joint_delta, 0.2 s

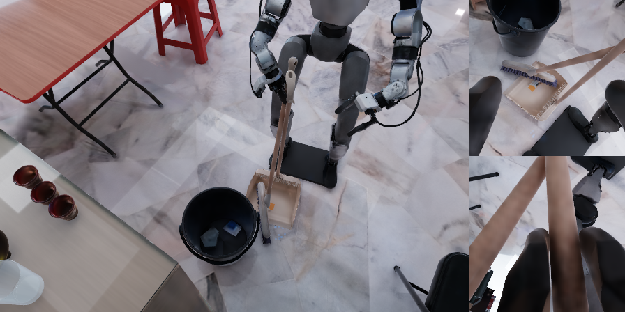R joints -28 -10 -11 58 90 51 -41, 226 -85 629, 3 51 -86, -83 -47 -31, 19. L joints -31 25 -20 68 -13 -8 -50, 299 126 670, 38 -64 -66, -70 -67 24, 68. Camera 1008 53 1501, -48 -22 -85, -35 93 -4

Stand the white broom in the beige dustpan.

R490494505525497502515515 L500500500500500500500502
